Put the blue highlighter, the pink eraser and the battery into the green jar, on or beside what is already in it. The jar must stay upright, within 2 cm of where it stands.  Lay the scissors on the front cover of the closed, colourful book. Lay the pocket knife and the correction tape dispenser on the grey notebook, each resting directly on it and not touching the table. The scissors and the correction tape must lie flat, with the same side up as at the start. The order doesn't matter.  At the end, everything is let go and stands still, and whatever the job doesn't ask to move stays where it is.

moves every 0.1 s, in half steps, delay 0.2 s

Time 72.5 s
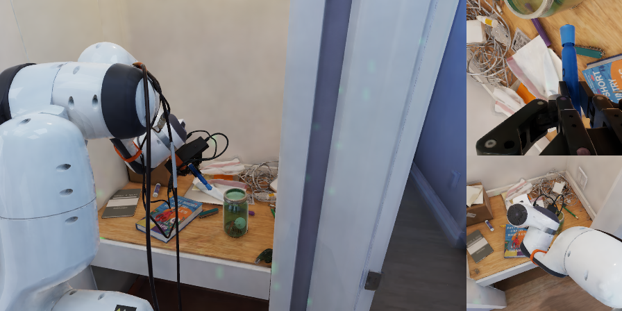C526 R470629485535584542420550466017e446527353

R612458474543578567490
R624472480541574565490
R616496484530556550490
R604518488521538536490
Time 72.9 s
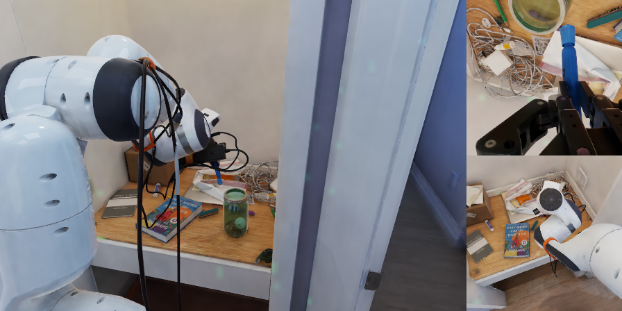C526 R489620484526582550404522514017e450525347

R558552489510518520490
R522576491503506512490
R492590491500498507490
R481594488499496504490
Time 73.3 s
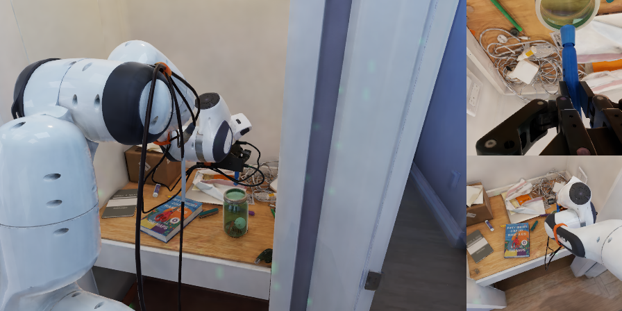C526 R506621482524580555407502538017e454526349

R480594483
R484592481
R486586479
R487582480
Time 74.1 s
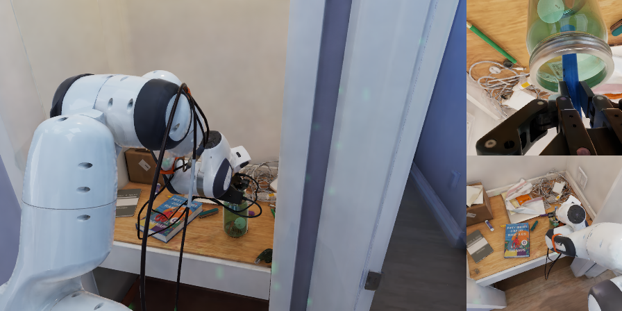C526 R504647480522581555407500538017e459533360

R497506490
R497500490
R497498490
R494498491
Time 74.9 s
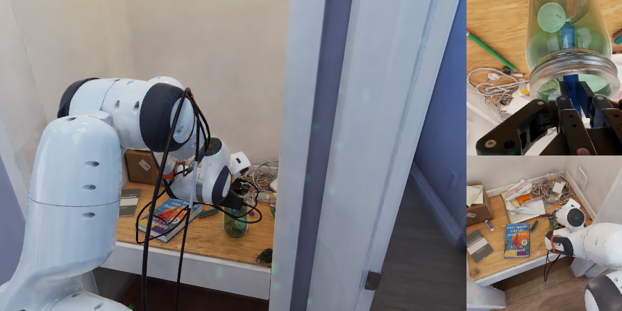C526 R504651480522581555407500537017e459535362

R499496494
R499496494
R500498497
hold
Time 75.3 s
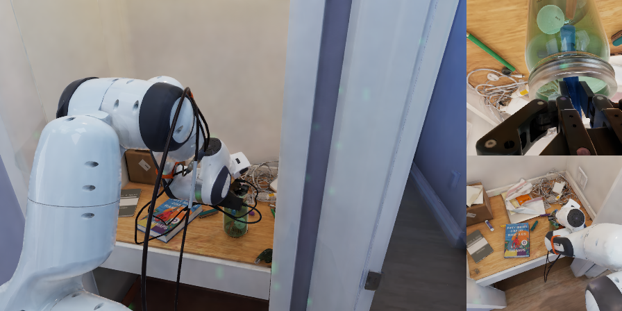C526 R504651479521581555407500537017e459535362

hold
hold
hold
R500502500500500500514
R500502500500500500508
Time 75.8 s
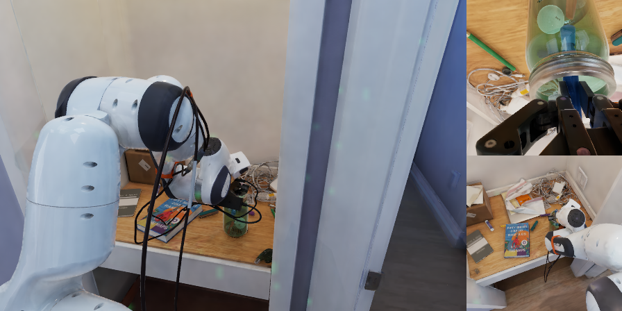C526 R503650478521581555407500537017e459534361

R500502500500500500508
R500500500
R503478502
R504454505
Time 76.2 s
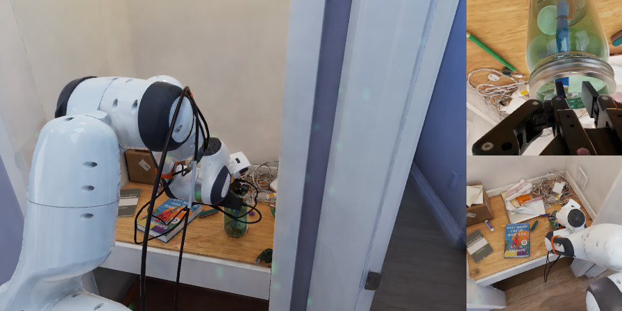C526 R503651478521581555407500537025e459534361

R524444481498508503500
R542442457494516505500
R558462426489542512500
R562482404487564518500
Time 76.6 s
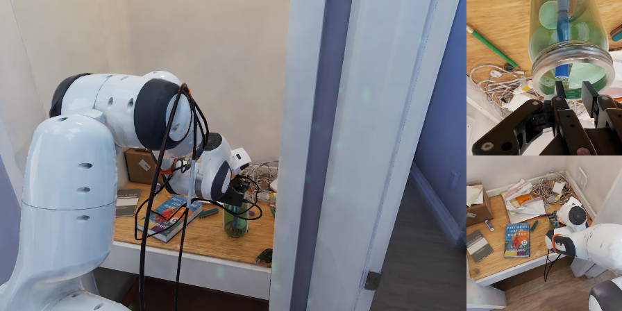C526 R505646478522581554407499538025e458532359

R550508395488584519540
R535526399491592516540
R525548409493596510540
R524562418496598505539
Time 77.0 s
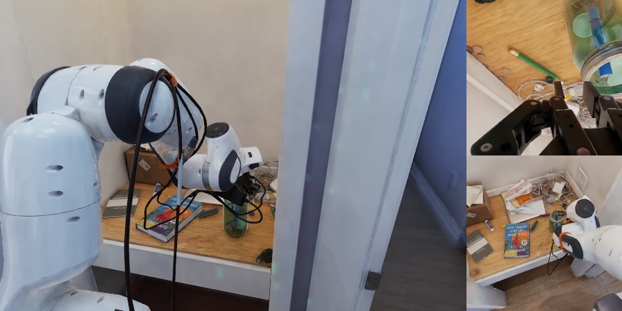C526 R515644464529587540423497564032e453528354

R523574435501598496530
R528584449504600488520
R533598462507596480511
R536608472509590474500
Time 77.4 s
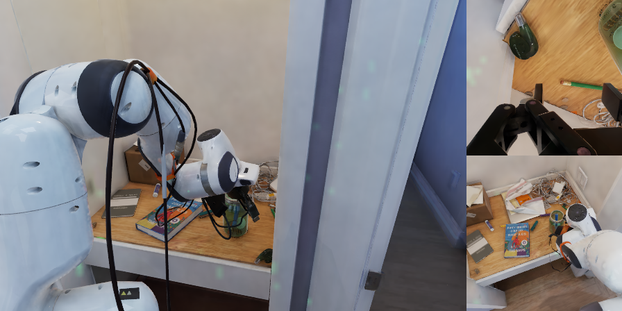C526 R517653449538591519464496593069e445529356

R542596481509568474500
R547582487508546476500
R545544506507524480500
R538512523508510483500
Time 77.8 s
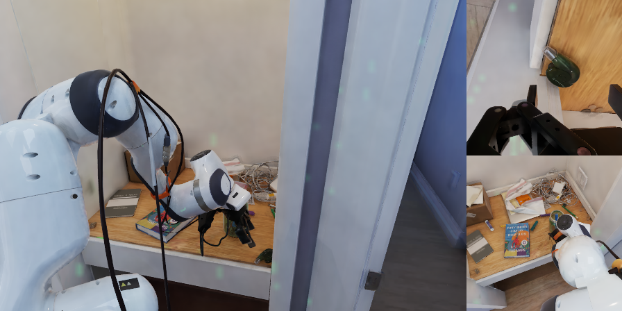C526 R518670439546589500505497600076e436538368

R528492533508504489500
R520482537509502492500
R517482538509500492500
R515484534509500492500
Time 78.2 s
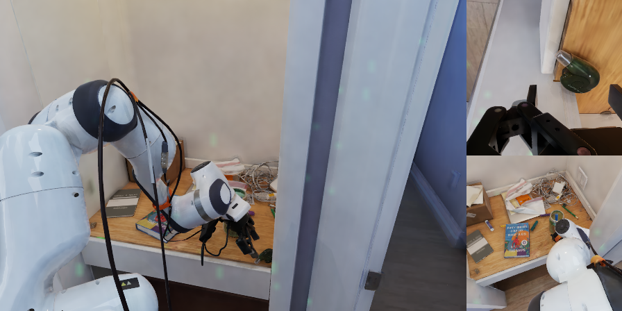C526 R522676436550586496512497599076e433544374

R512488527506500492500
R508496519502500494500
R503500510
R502502504
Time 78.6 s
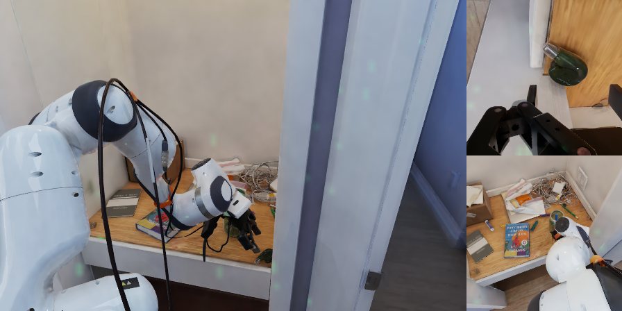C526 R523673440552586499513494599076e432544375

hold
hold
hold
hold
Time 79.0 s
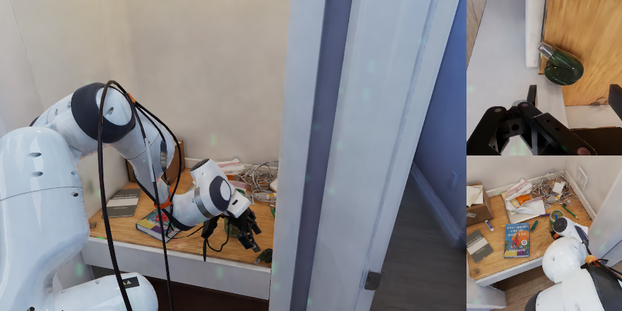C526 R524674441553585499512494599076e431546376

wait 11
R507516500497496500500
R517534500493492502500
R527554500490488503500
R540568503486484502500
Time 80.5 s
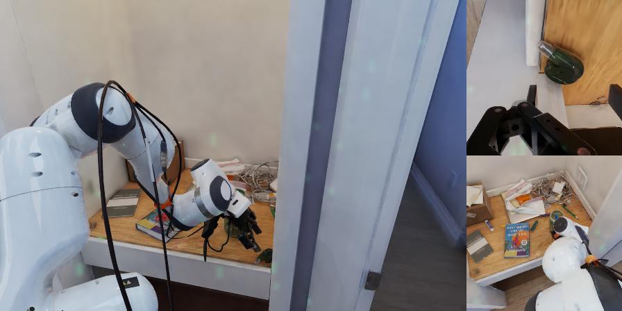C526 R524674441553585499512494599076e432546376

R549572504490488500500
R552572507492492497500
R544564508495494496500
R534554508495494496500
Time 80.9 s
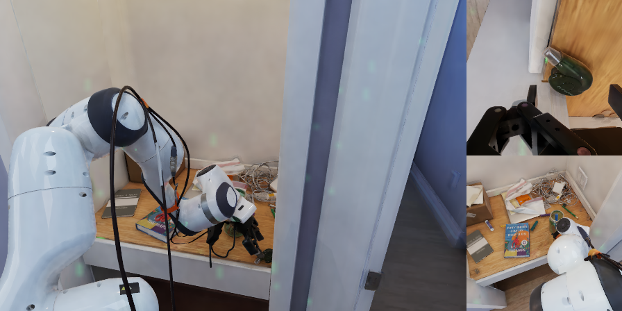C526 R527681440551586498508498600076e436548379

R524544508497496498500
R520536507
R515528506
R514524505
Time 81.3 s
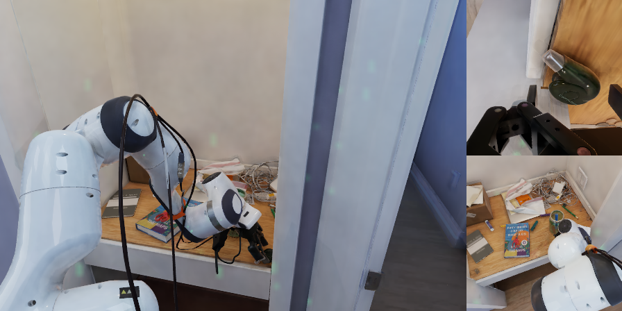C526 R531686440552585497507499600076e439553382

R512522504
R512522504
R510522503
R512520501
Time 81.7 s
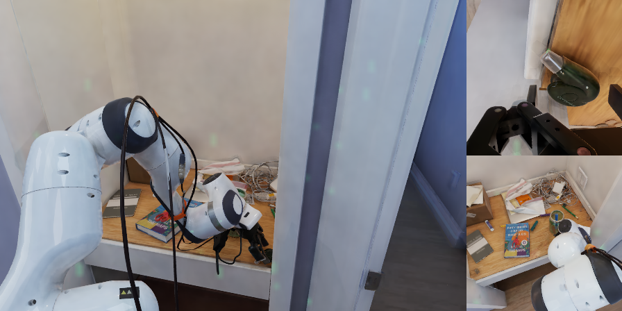C526 R531687440552585497506499600076e439554383

R509516502
R504508501
hold
R498498503
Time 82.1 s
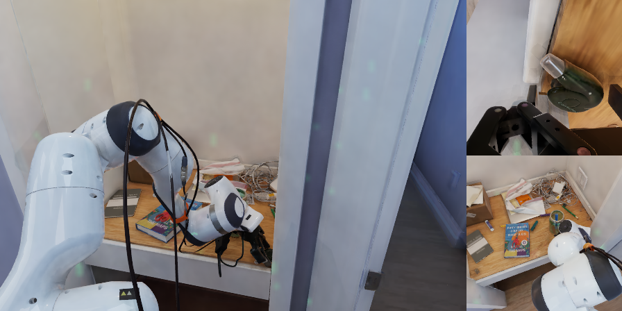C526 R533689440553585497505500600076e440556385

R497496500
R496496499
R497496498
R497496498
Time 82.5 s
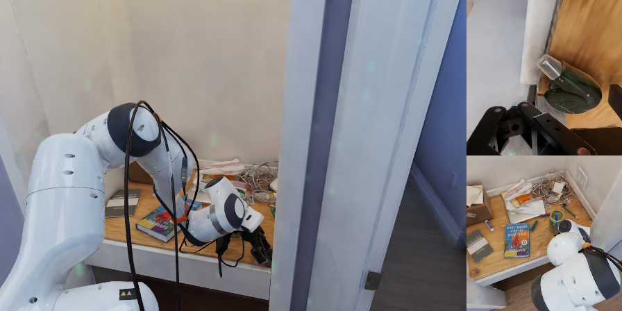C526 R533690441553585497505500600076e440557385

R497496498
R497496498
R497496498
R497496498
R497496498
R497496498
R497496498
R497496498
R496498495
R496498495
R498500493
R498500493
R499500494
R498500496
R500498497
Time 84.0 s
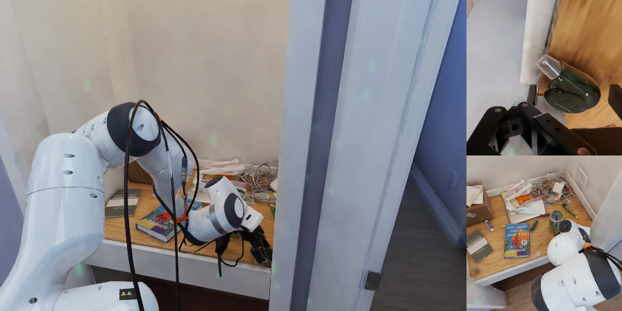C526 R532689441553585497505500600076e440557385

hold
hold
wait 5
R502502501500500500460
R502502501500500500460
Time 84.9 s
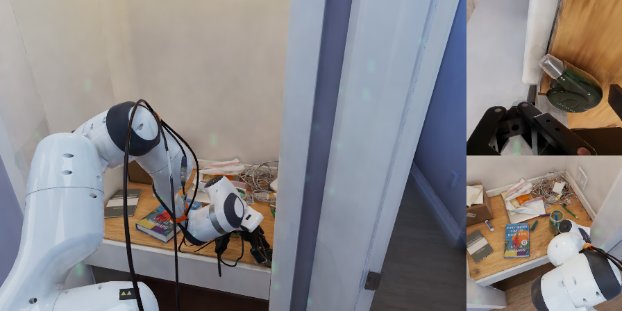C526 R532689440552585497506500600076e440556385

R502502501500500500460
R502502501500500500460
R502502501500500500460
R502502501500500500460
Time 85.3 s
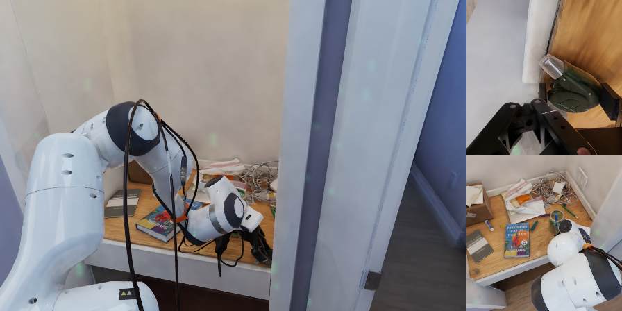C526 R532689440552585497506500600057e440556385

R479488502500498500460
R456474505
R407456508498494503490
R363442510496490505490
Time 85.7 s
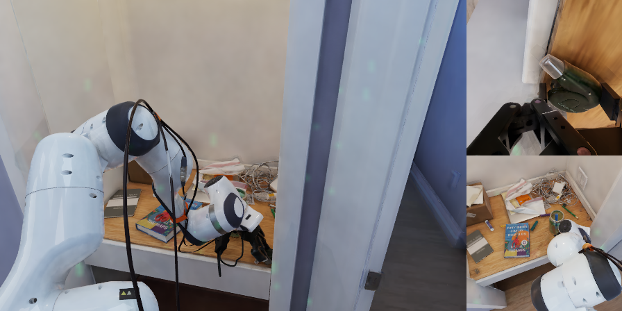C526 R532689441553585497505500600057e438555384

R330438518493480510490
R315438524491470516490
R321446536487456520490
R335450547484444525490
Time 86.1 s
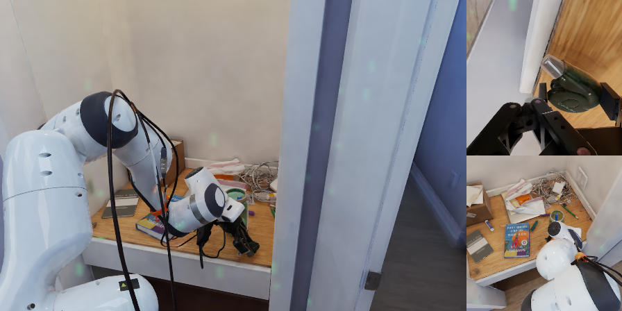C526 R513682444551586498497503600057e430549378

R350456560482434527490
R360458570482426527490
R371462586486422525490
R377466598490420523490
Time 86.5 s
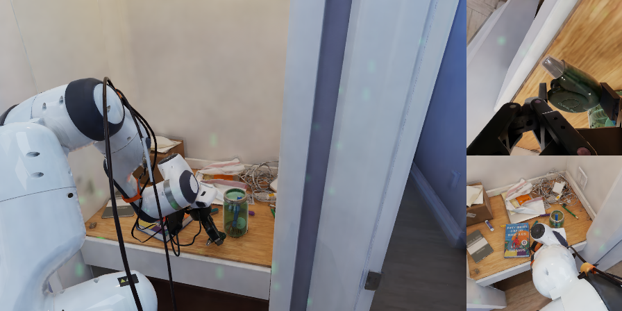C526 R485677452540592503468510594057e428540370

R381472606493418522490
R382482609494418521490
R381490613498418519490
R381494616501418518490
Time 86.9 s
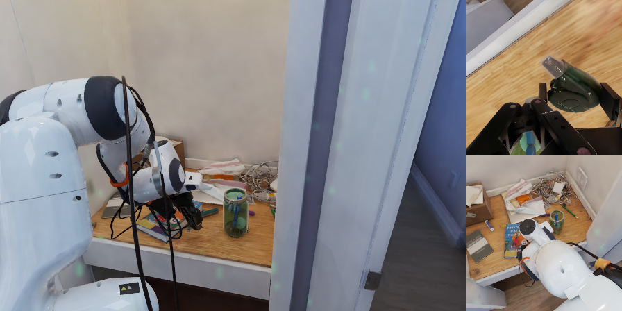C526 R464672464524596512431509572057e434537367

R382504619505420516490
R384512623508420516490
R382522624512420514490
R381526626515420514490
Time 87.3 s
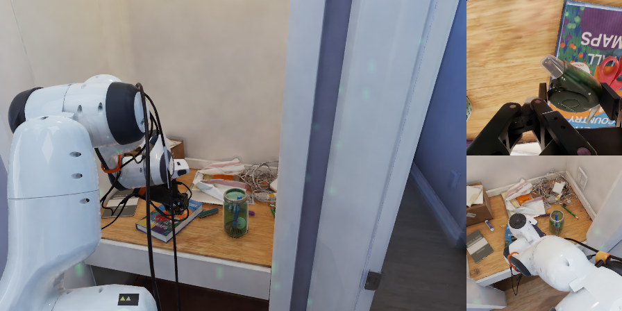C526 R444667479508598520406500534057e438539370

R380530628520422513490
R376530630523422512490
R373532630529426512490
R370534630533428512490
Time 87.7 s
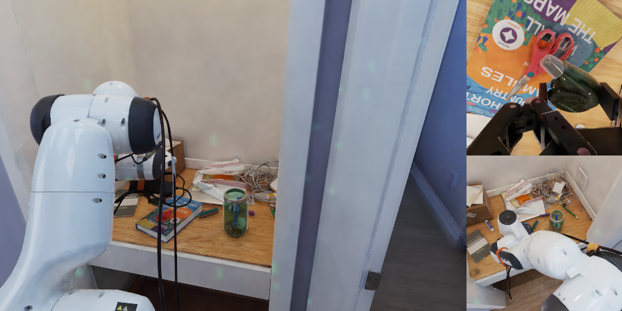C526 R424667493492596526401494490057e442546377

R363538630533434512490
R360542628534440511490
R356554627531452508490
R354564623530462507490
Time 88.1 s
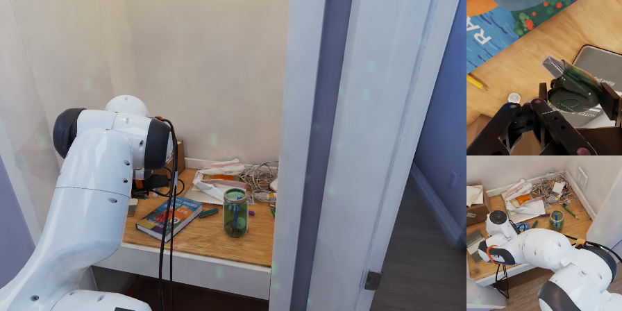C526 R402668506475592532413493451057e443557385

R376586607522478504490
R397602588516488502490
R443602567510496503490
R481594553507502500490
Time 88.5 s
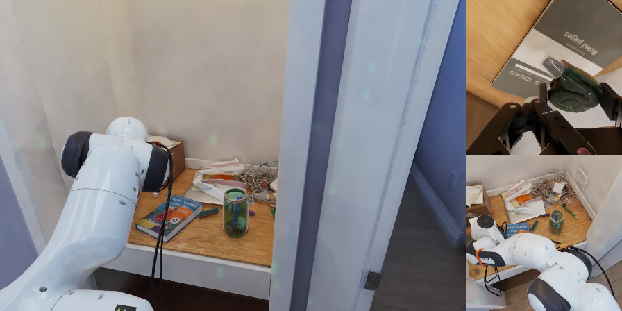C526 R380673518465587535426498432057e438574393

R509574544506506499490
R520556537504506498490
R517538530504506498490
R513530522501506498490
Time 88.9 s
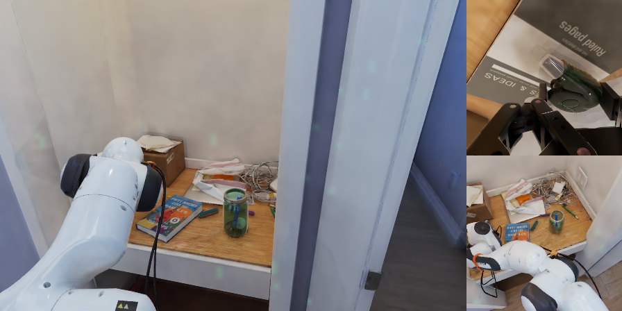C526 R373683522463585537428498430057e433587396

R511526518
R511526516
R512528514
R512530514
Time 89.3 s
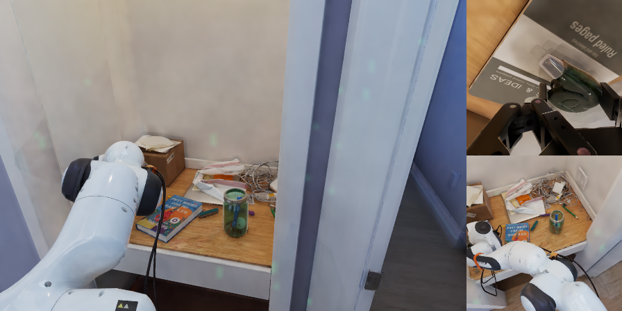C526 R373684524463585537428499431057e432590396

R512528511
R507518510
R504506508
R502502504
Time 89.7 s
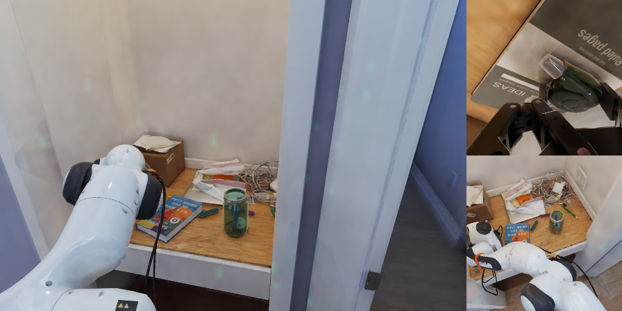C526 R374687525463585537428499431057e432593396

hold
hold
R502502497
R502502497
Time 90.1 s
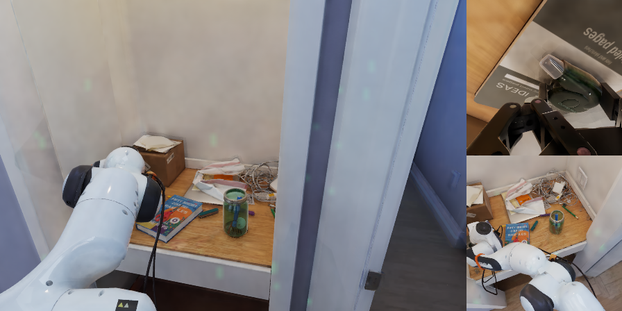C526 R374687526464585538426500432057e432595396

R502502497500500500514
R502502497501500498514
R502502497501500498514
R501500496500500500509
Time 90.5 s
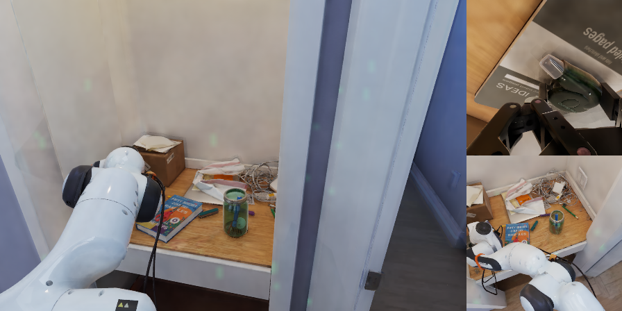C526 R375687526464585538426500432059e431595396

R503470492
R510440487
R543426469497506500500
R577420453492512501500
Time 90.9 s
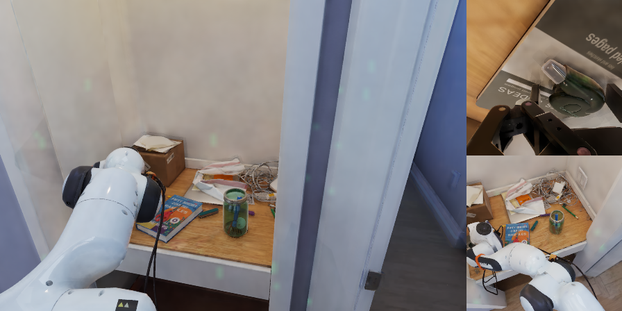C526 R375687526465585539426500433071e432594396

R621432435481530498500
R649446421473548500500
R653462415467566498500
R646470414466578499500
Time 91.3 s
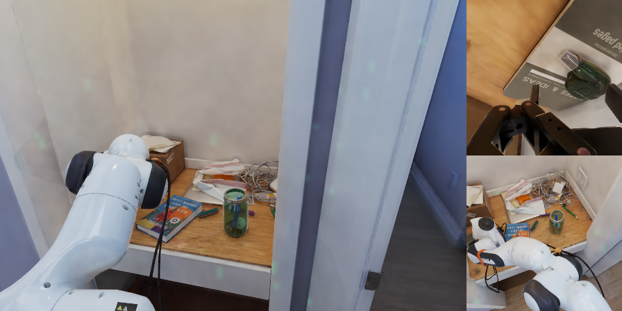C526 R385679525469586540420498440071e436583395

R635474416467584498500
R627478420468588499500
R621478425474590498473
R619480431477592498473
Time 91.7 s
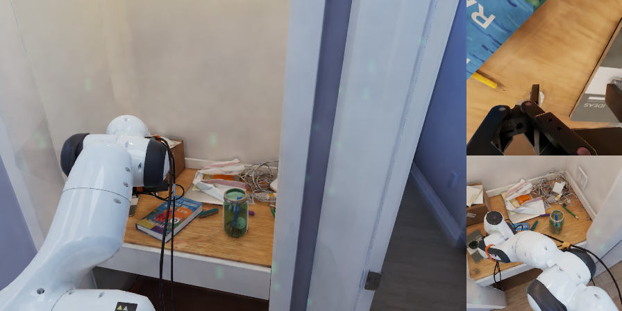C526 R409677518485592536403494476071e439569391

R619484437482594497476
R620488440488594496486
R618490446494594495500
R618494448496594495500
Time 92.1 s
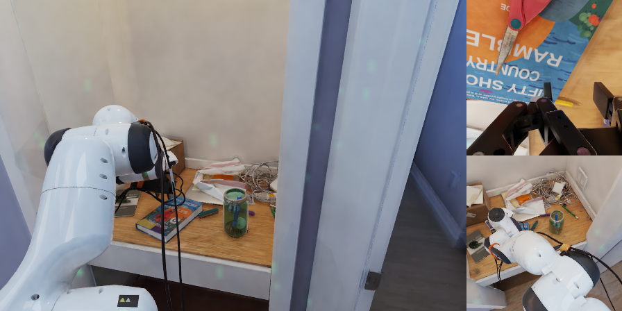C526 R430675513505595531403498524046e434563388

R619496451502592494500
R622496456505590494500
R629500461508578493500
R638504466506566495500
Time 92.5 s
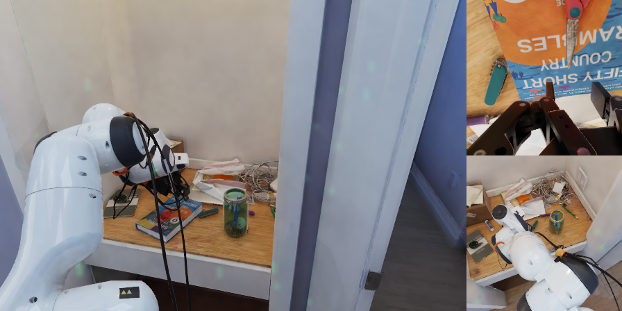C526 R451673509524594525425501566044e430561387

R618508468504544498500
R596510469502528501500
R548514476499514504500
R513516482497506508500
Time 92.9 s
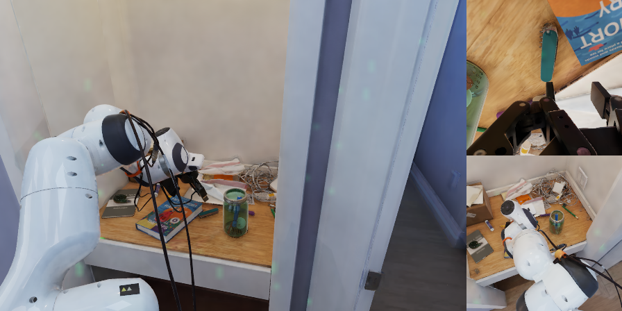C526 R473671505537590521450501587044e429562387

R490518487497502508500
R483518490497502508500
R483518490497500508500
R483518490497500508500
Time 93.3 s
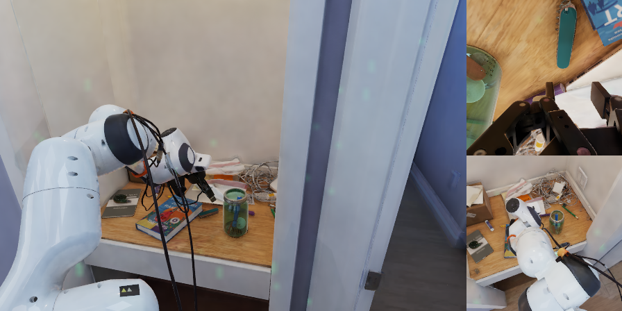C526 R479671504539590520454501589044e431562387

R484516491497500508500
R489510492496498505500
R495504494
R501500496
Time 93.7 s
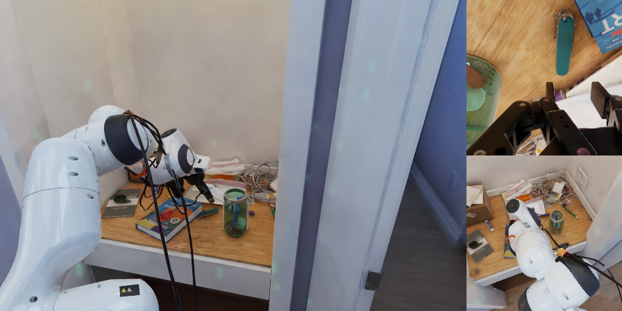C526 R477672504537591519455500589044e430562387

R502498497
R502498497
hold
hold
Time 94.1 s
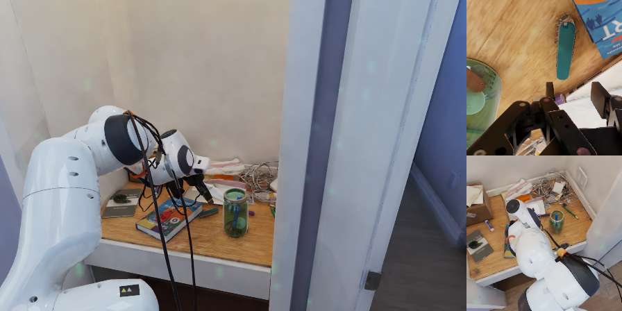C526 R477673503537591518454500589044e430562387

hold
R497496500
R497496500
R498496499
R500496500
R500496500
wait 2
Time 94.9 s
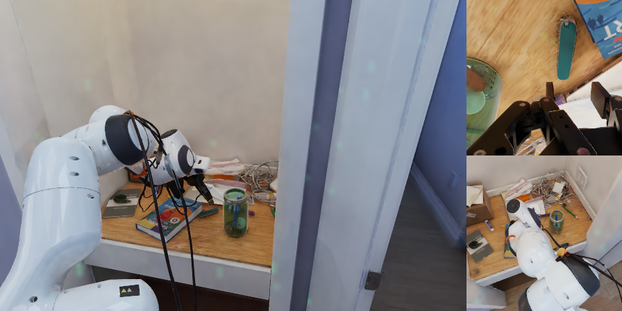C526 R477673503536591518454501589044e431562387

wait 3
R509518504
R517536510
R526556515
R533570522
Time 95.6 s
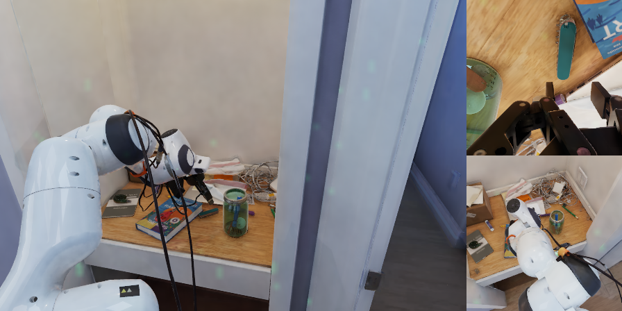C526 R477673503536592518454501589044e431562387

R533576530
R530576537505500496500
R521564538507500498500
R517550538507498498500
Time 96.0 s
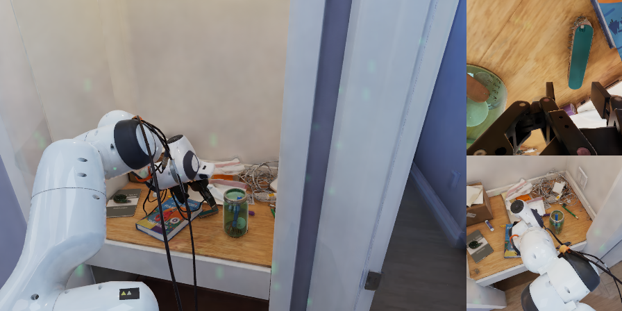C526 R481680501535592515455502589044e434566389

R512536534507498498500
R508528529507498498500
R507520528507498498500
R504518525507498498500
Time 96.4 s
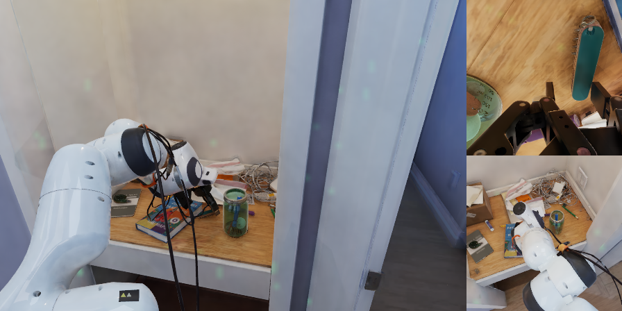C526 R483686503535592515455502589044e435571392

R504516525507498498500
R503516522507498498500
R503516522507498498500
R503516522
R504514518
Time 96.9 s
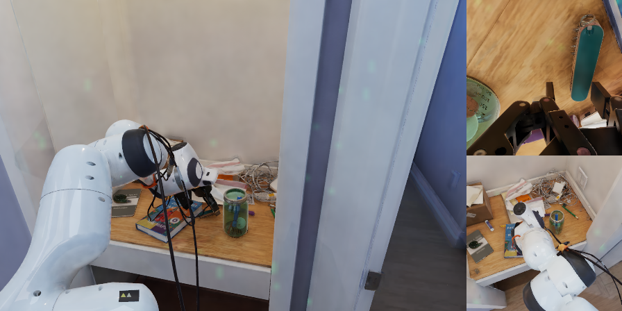C526 R483687504535592516455501589044e435572392

R505510514
R506504509
R506498505
R503494502
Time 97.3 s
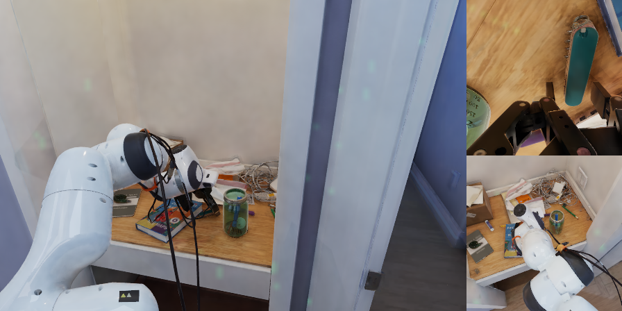C526 R483689506535592519454500589044e435574393

R501494498
R500496497
R499498494
R499500494
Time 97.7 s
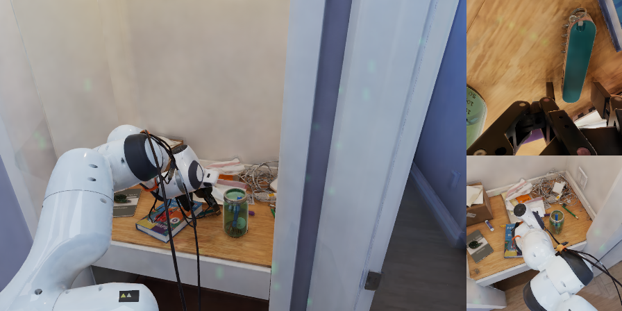C526 R484689507536591519454499589044e436575393

R496500495
R496500495
R496500495
R496500495
R498500493
R499500494
R499500494
R499500494
R499498494
R501498496
R500498497
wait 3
R500498497499502502460
R500498497499502502460
R498496499499502502460
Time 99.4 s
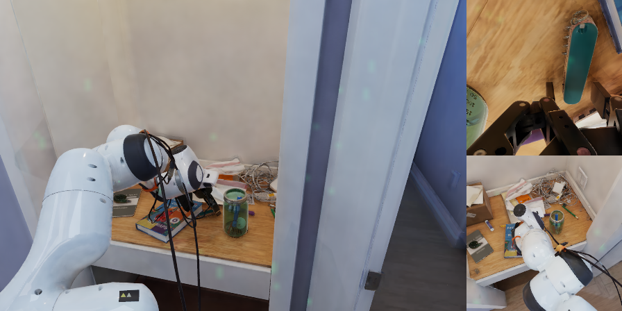C526 R484689506536591519454500589043e435575393

R500496500500500500469
R499496502500500500479
R499498502500500500479
R501472498500500500479
